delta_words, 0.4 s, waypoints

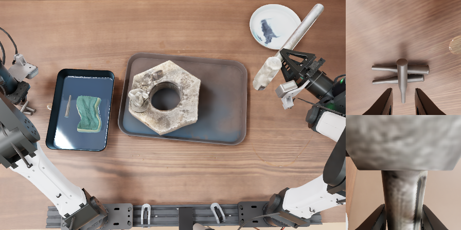R 298 695 383, -71 -1 70, 0 -100 -1, 31. L -471 850 313, -9 99 -9, 92 5 -38, 22. Camera 913, 0 95 30, 100 -1 0

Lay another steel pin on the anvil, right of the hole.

R right 0 close 31 L left 6 down 22 away 3 tipnear 13 ccw 2 tipleft 3 open 1
